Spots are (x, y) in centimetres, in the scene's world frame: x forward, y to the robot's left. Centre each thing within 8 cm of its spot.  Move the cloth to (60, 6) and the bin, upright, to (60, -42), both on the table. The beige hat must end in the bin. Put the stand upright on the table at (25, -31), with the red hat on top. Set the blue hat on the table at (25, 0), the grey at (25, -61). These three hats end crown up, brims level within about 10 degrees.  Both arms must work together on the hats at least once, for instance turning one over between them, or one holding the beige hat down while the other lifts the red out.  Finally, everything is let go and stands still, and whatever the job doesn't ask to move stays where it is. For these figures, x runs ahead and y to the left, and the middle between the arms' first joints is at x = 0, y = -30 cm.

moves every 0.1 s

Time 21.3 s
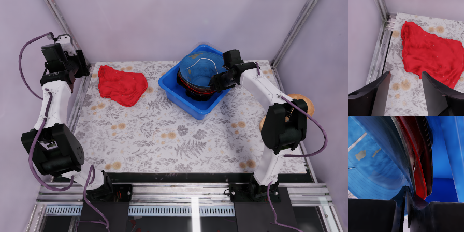C560 R541680396482586548528551419002 L396649400485545588598499518050

R502492501505501502500
R502483501506501502500
R502468500510501503500
R502455500513501505500
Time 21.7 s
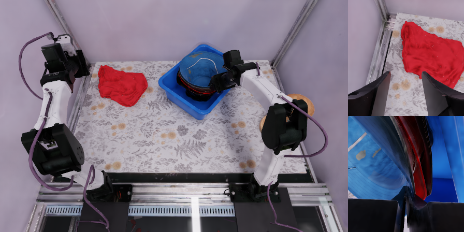C560 R541679396482586549528552419001 L396649400485545588598500518050

R503436495521501508500
R504424491528501510500
R503423488533500512500
R503426491535500514500
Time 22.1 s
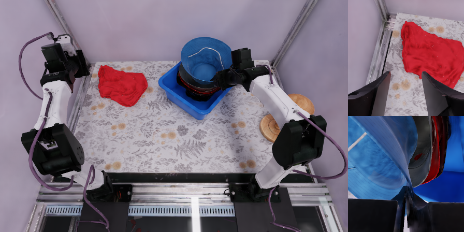C560 R542662392478572566525570433001 L396649400485545588598500518050

R501441499531500513500
R501454503525500511500
R499468506517500508500
R499477504512499506500
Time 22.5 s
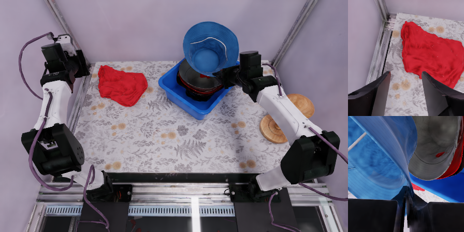C560 R542652392474556578519583447001 L396649400485545588598500518050

R500482501508499505500
R500485499507499504500
R501486498506500504500
R501487498505500504500
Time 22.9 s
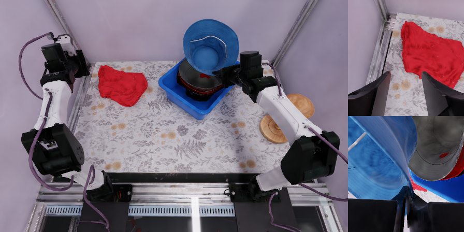C560 R542651392473554580518584449001 L396649400485545588598500518050

R501487498505500504500
R500488500504500503500
R499493500503500502500
hold
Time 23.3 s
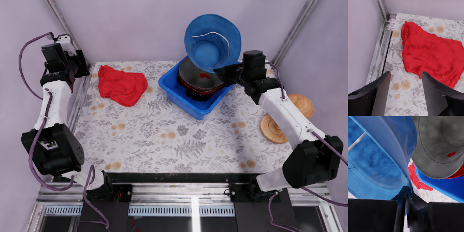C560 R542647392471549582515587454001 L396649400485545588598500518050

R500503500
R500504499
R500503500
R500503500
R500502500
R500502500
R500502500
R500502500
R500502500
R492501497503496494499
R484501493507492489499
